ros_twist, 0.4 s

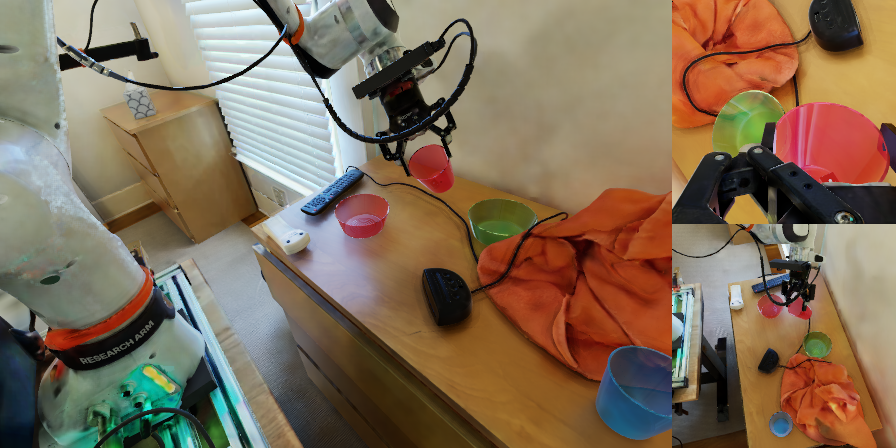R 548 -48 150, -16 -67 -73, -66 62 -42, 77. Camera 115 -424 464, 39 69 -61, 80 -58 -15

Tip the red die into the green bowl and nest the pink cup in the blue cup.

twist: {linear: {x: 0.069, y: -0.085, z: -0.021}, angular: {x: 0.18, y: -0.47, z: -0.48}}
gripper: {position: 0.037}
